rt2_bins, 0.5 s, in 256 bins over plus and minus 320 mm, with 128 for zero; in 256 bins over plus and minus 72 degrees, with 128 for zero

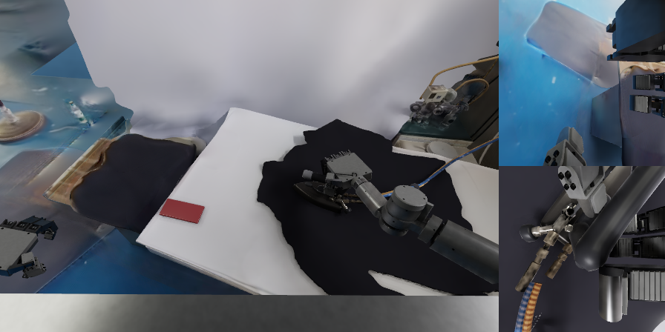R 557 -296 86, 0 -1 -100, -96 29 0, 21, tips -60 -77 126, -66 -109 132, -37 -113 120, -6 -90 62. L 310 624 70, -8 12 -99, 91 41 -2, 86, tips -59 65 140, -76 159 130, -55 188 129, -11 105 32. Base. Camera 58 -1 775, 64 0 -76, 0 -100 0

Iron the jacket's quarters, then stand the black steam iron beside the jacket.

0 117 131 128 128 127 133 255 128 128 128 128 128 128 128 128 128 128 128 128 128 128 128 128 128 128 84 128 128 128 128 128 128 128 128 128 128 128 128 128 128 128
